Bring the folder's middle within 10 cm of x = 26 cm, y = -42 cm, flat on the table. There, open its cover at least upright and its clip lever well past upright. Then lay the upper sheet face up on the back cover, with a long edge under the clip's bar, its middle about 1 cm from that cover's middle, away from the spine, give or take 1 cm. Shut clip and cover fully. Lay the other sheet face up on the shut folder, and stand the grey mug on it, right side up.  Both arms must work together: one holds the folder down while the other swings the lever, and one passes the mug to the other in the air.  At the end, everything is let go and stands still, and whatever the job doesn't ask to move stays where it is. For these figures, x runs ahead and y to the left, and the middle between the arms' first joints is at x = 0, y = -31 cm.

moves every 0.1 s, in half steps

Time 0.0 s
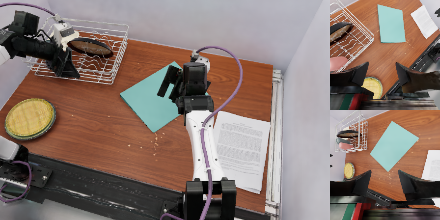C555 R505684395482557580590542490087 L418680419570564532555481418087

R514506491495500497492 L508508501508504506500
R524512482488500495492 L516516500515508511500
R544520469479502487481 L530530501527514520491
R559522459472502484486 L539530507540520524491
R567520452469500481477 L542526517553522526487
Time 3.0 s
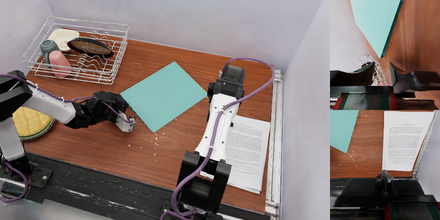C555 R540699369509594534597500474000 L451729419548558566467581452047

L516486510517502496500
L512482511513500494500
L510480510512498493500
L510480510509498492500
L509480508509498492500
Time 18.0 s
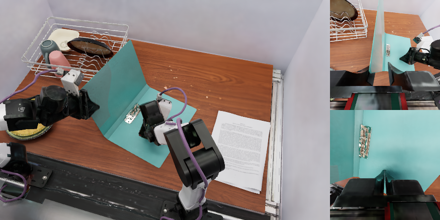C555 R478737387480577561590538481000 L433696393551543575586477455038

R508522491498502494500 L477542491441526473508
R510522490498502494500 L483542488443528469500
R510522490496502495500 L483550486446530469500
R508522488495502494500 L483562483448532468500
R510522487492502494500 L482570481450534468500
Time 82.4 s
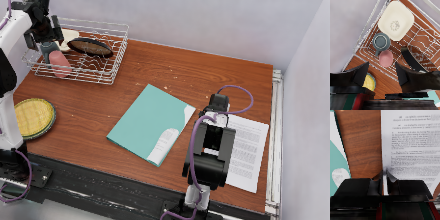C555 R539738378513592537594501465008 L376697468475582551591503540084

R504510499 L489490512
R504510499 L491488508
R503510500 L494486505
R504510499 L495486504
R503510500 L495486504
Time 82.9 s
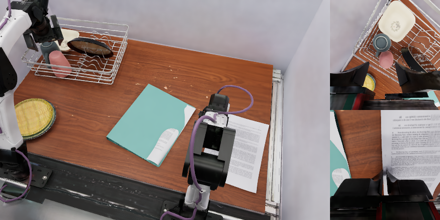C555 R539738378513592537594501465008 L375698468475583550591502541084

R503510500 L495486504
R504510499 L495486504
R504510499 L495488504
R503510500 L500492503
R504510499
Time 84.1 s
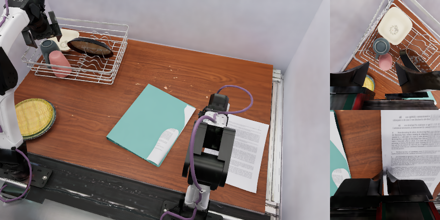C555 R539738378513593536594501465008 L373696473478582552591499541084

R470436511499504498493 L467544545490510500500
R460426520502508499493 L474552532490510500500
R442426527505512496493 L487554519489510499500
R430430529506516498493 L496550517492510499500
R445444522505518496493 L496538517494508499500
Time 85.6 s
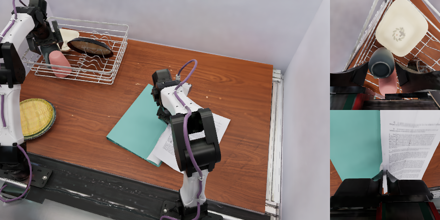C555 R502724390516593533589500455008 L368716482481587545592500539084

R440474534502510496493 L494548508496504501500
R447474533503510495493 L494540508
R440476534503508495493 L494530505
R439478532502508496493 L495524504
R447476533503508495493 L495520504
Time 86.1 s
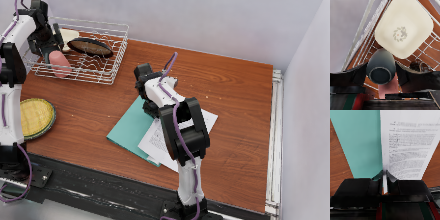C555 R488724397517593533588500453008 L368719483482588544592500539084

R441484536503506495493 L494520502
R441488533501506494493 L496520501
R451488532501506494493 L496520501
R446496535502506496493 L497514500
R452498529502506493493 L498508501
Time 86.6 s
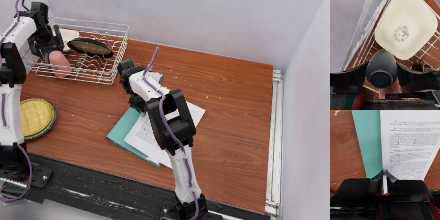C555 R476726404517593533588500453008 L367721483482588544593501537084

R457496530502506493493
R462498526503504495493
R472498520503504495493
R481496518503504495493
R482492520503504495493
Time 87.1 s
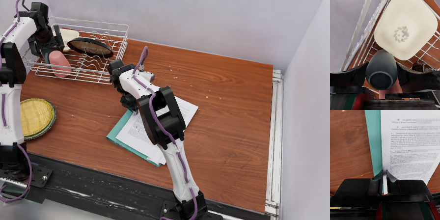C555 R468730408518593532588500452008 L367722483482588544593501537084

R487490516503504495493
R492488512503504495493
R495486509503504495493
R493488511503502495493
R490488513503502495493
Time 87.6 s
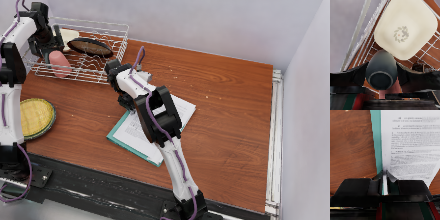C555 R465732410518593532587500451008 L367722483482588544593501537084

R489490512503502495493
R494488508503502495493
R497486505503502495493
R500486503
R500486503
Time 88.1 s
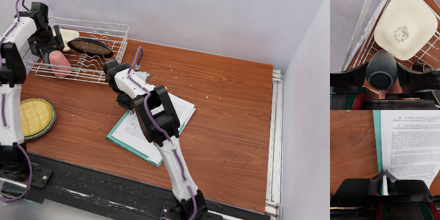C555 R464732410519593532587499451008 L367722483482588544593501537084

R500486503502500496518
R500486503502500496518
R500486503502500496517
R503488503
R506492501
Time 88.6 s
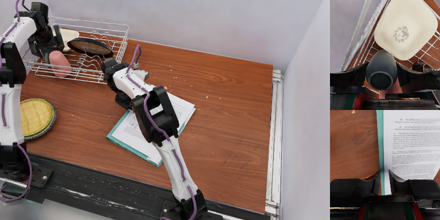C555 R463730411519592533587499451026 L367722483482588544593501537084

R506496501
R504500499
L500500500500500500460
L500500500500500500460
L499500498500500500460
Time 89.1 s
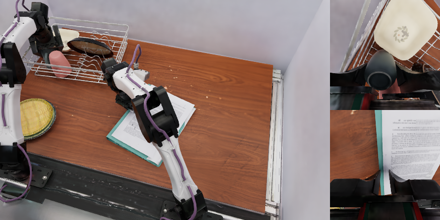C555 R464730411521592533587498451026 L367722483482588544593500537076

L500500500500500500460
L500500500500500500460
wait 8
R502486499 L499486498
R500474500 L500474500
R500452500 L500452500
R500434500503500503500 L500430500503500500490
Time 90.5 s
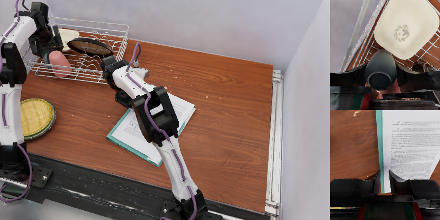C555 R464727411520592534587499451026 L367721482482589542593501537076

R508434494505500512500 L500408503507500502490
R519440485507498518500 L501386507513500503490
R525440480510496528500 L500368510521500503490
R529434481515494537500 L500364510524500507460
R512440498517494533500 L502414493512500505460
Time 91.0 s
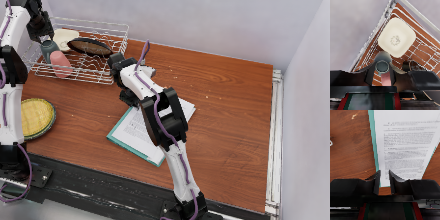C555 R469720407514593534586506450026 L366702486480584551593499538038

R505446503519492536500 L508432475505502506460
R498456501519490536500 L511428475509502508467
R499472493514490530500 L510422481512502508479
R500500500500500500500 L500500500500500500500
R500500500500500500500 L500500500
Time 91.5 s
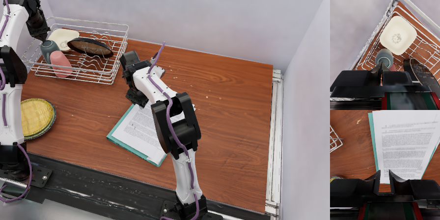C555 R472716407504592539585518450026 L366701483479585549592501538000

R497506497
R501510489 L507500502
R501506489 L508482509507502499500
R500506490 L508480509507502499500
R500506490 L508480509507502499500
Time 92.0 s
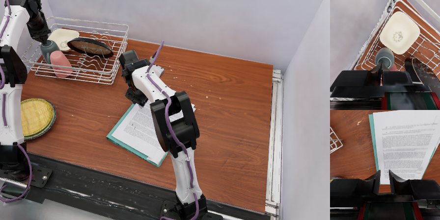C555 R472717407505592539585517450026 L366704482479586547592502538000

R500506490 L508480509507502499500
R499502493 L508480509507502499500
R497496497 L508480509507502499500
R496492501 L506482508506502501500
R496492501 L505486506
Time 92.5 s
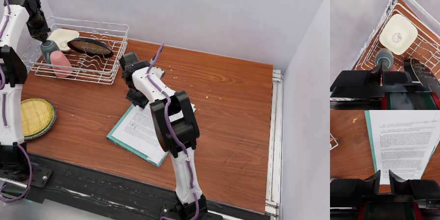C555 R473719406506593537585515450026 L366702483479585549592501538000

R496492501 L503492503
R494490502
R494490502 L499506498
R496490501 L497508497
R496492501 L499510496
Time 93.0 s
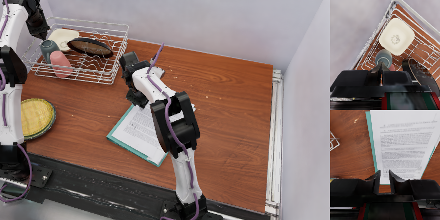C555 R473718406505592538585516450026 L366700484479584551592500538000

R497496500 L499512496
L499512496
L499510496
L499506496
hold
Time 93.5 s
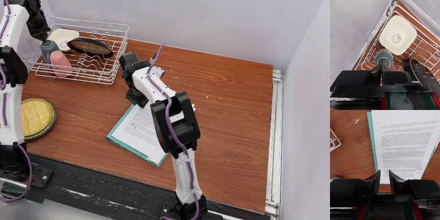C555 R473717406504592538585517450026 L366702483479585549593501538000

hold
hold
L499488498506500501500
L500480497508498501500
L501472494513498503500
L502450499518500503500
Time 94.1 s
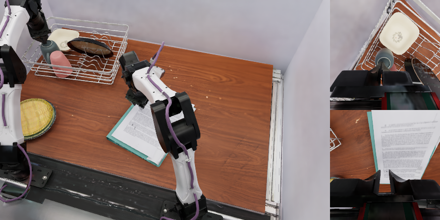C555 R473717406504592538585517450026 L366704482479585547593502538000

L504450499518500503514
L505450503517500502514
L508452504517498502538
L510454500517498502526
L512458495517498502540
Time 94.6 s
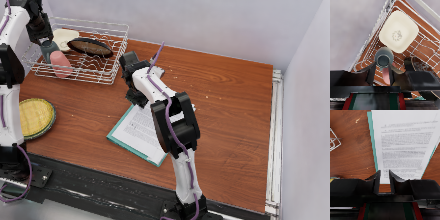C555 R473717406504592538585517450026 L367703480479585548593502537041

L512454495517498502525
L514454499517498499540
L513454503517496499527
L507458502516496500519
L503458503516494500500
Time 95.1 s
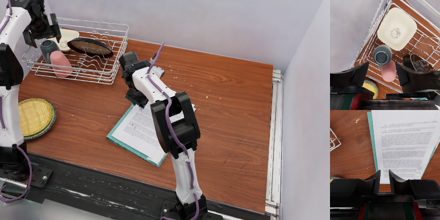C555 R473717406504592538585517450026 L369703479479584549593503536086

L501458504516494500500
L499456506517494499500
L499456506516494497500
L501456504516494497500
L501458507514496499500
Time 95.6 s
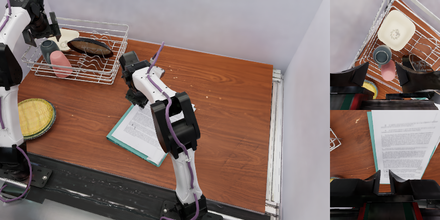C555 R473717406504592538585517450026 L369700479478583552593501537086

L499470506510496500500
L501490504
L501508502
L501512502
L501512502
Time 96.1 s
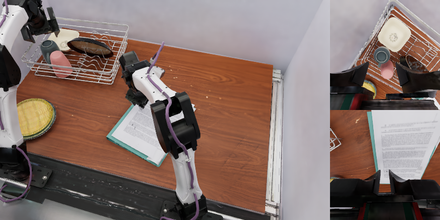C555 R473717406504592538585517450026 L370696479478580555592499538086

L500512500
L498512501
L498512501
L500512500
L500510500
L498510501
L500510500
L500508500
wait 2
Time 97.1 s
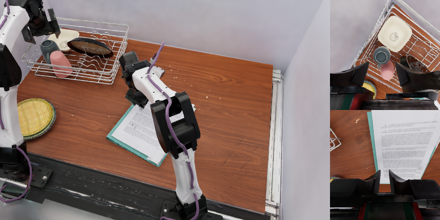C555 R473717406504592538585517450026 L370698480478581554592500538086

L499496498
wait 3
L497508500499502498500
L497520503496502498500
L494538505492502496500
L494556508486502496500
L492570512485502494500
L489572509485502494500
L487568506486502493500
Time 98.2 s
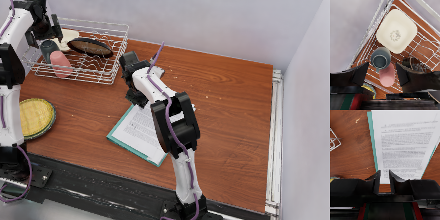C555 R473717406504592538585517450026 L369707481479585549592501538086

L489558506489502493500
L491554508492502494500
L494552508495502494500
L495538509
L495536509
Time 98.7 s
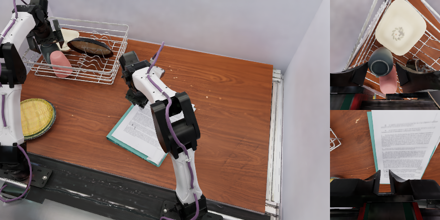C555 R473717406504592538585517450026 L369714482480587545592501538086

L494540508
L492546506
L492540506
L491538508
L492540506497502497500
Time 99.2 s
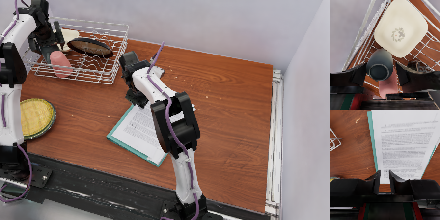C555 R473717406504592538585517450026 L368717483481587546592500538086

L493546504
L493540504
L494534502
L493528501
L493524501
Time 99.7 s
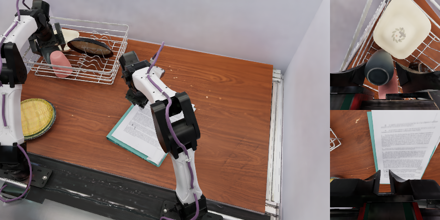C555 R473717406504592538585517450026 L368719483481587546592500538086

L494526499
L493526498496502498460
L493524498496502498460
L497516500497500500460
L499514498497500500460
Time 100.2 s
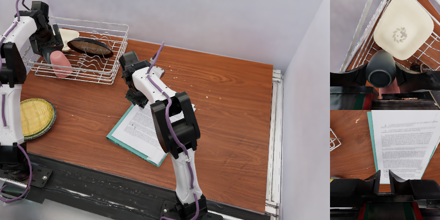C555 R473717406504592538585517450026 L368720483481587545593500538074

L499514498497500500460
L499514498497500500460
L499514498
L499514498
L499514498
L500512500
L499512498
L499514498
L499512498
L499512498
L499512498
L499512498
L499512498
L499514498
L499506498
L499498498
L499490498
L499484498
L500476497
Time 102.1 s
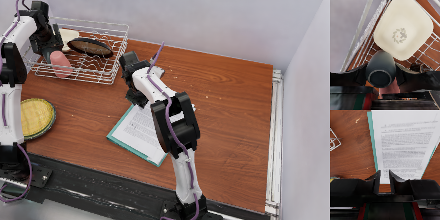C555 R473717406504592538585517450026 L367720484482587545593500537074

L501470494
L501470494
L502470493
L502470493
L501470492
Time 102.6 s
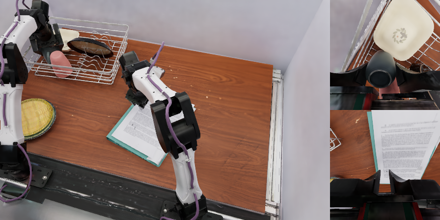C555 R473717406504592538585517450026 L367720484482588544593501537074

L501470492
L502470493
L502472493
L500472497
L500472503
L501472507507500499490
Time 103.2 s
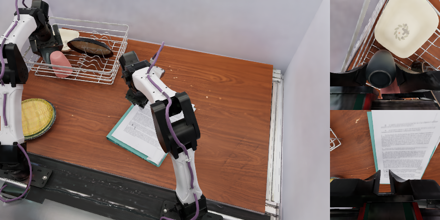C555 R473717406504592538585517450026 L367720482482590541593502537074

L500476513510500500490
L500478513510500500490
L499480511508500501490
L499480511508500501490
L499480511508500501490
L500482510507500499490
L499482508507500499490
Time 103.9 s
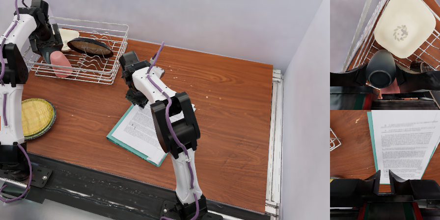C555 R473717406504592538585517450026 L368719483482589542593501537074

L499484506506500501490
L500484503
L498486501
L500488500
L499490498
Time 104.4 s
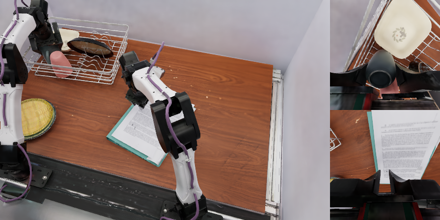C555 R473717406504592538585517450026 L368718483482588544593500537074

L499496498
hold
L499504498
L499506498
L499504498
L500496497
L500486497
L500470497501500502490
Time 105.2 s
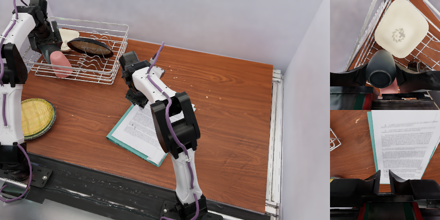C555 R473717406504592538585517450026 L368715484482587545593500537074

L501456494
L501450492501500502490
R500498500501500502500 L501444486501498504490
R504494499504498507500 L502440483504498505490
R507488496506498513500 L501438479504498507490
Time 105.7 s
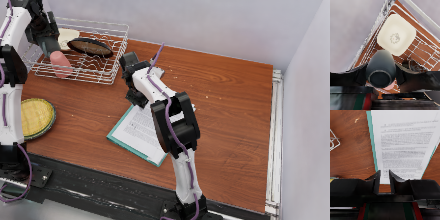C555 R473719405504593537585516450026 L367705485482584550593498537074

R512476495509498521500 L505428475506500508490
R511452501517496530500 L508414475510500510490
R514428507525496536500 L511408470513502510490
R512422511529496541500 L510408465513502510490
R508426509529494541500 L515432443505512503490
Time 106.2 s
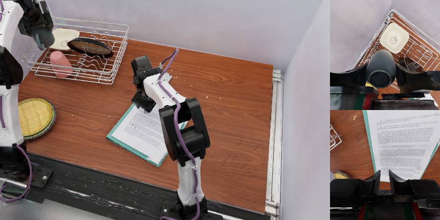C555 R477717402492591540582529451026 L367688481479579558592497538074

R506432508526492541500 L516464422496520498490
R505436506526492541500 L515500408484530493490
R504436507527492540500 L521510413481536487490
R499442508524492532500 L515516446486530486490
R498438510527490532500 L517522445485532481490
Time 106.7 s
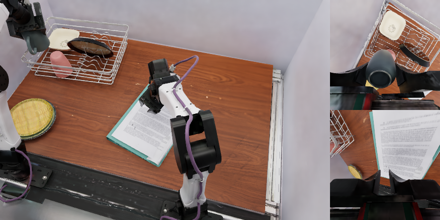C555 R480712401475584547575548454026 L368680465490581557597494525074

R500436510525490534500 L522528435482534478490
R505436503528490537500 L536534424480538470490
R510430502529492538500 L546526421484540464490
R504426505530490540500 L557522427486538457490
R499426506532490541500 L566526432487538453490
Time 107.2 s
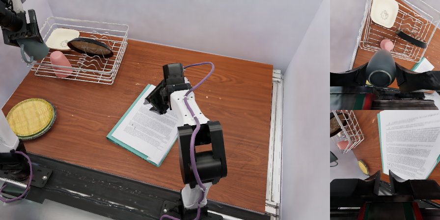C555 R483708400460575553566564459026 L371680452511584553598481510074

R495426509532490541500 L573530437486538449490
R492430506530490543500 L576534438487538446490
R491426508530490543505 L577530442488538445490
R491424508530490543505 L577526442490538444490
R492422506532490541506 L578518444493536441490
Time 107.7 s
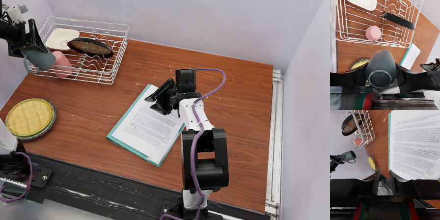C555 R483703400446560559552579467031 L379683440539580545590457496074

R491420505533490543500 L579516445493536438490
R493420504533490543500 L585514446493534438490
R493418504533490543500 L590512446493532438490
R495416504533490540505 L603512449492528437490
R496416501533490540505 L614510450490524438490
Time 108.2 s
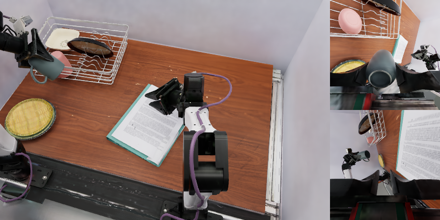C555 R483699400434542563534591475035 L389686431563568538576437487074

R496424501530490530500 L596504465491520448490
R497426497530490530500 L601500469488516451490
R497428497530492530500 L604500472486512449490
R501438494527492527500 L597506470483508452490
R502440496524492527500 L604506466481508451490
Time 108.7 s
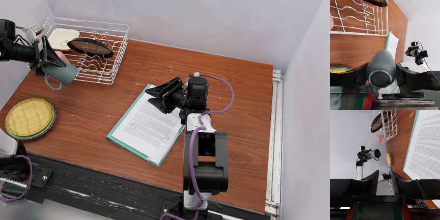C555 R483693400428525565519597483037 L402688426575556535564424484074

R503436497526492528500 L608502468481508448490
R503444497523492525500 L595502474482508453490
R503452495522492526506 L600502470482510453490
R503450495523492528506 L601500471482510453490
R505452493522492523500 L592500473483510457490
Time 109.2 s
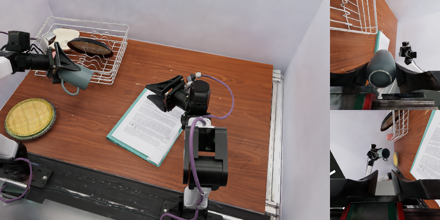C555 R483689401425510565504599490043 L418690422584543535549414488074

R505456493520494518500 L595500468483512457490
R504458492518494509500 L597498470484512456490
R504464492517496504500 L585500471485510460490
R504476492513496503500 L590502467485510460490
R504480492510496502500 L592500471487508462490
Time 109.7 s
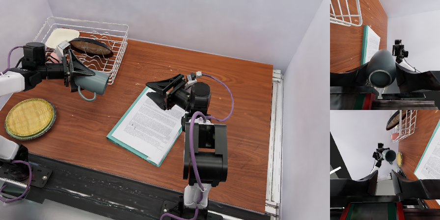C555 R483685401424503565499600495043 L433691416591528531531405492074

R505484493508496501500 L580504478488506466490
R505486493507498499500 L583514478486506467490
R502490496 L578520485485502469490
R500492497 L574526486486502470490
R500494497 L555522491488500479490
